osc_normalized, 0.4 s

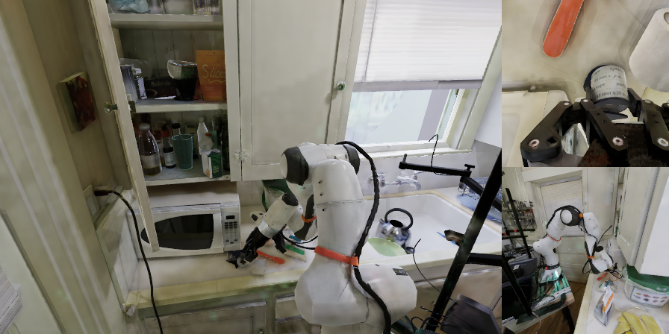R 470 -168 39, 42 35 -84, -63 78 0, 49. Camera -63 431 824, 58 -71 -41, -77 -63 0

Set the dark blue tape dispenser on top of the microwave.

[-0.001, -0.002, 0.000, -0.005, -0.001, -0.001, 0.80]
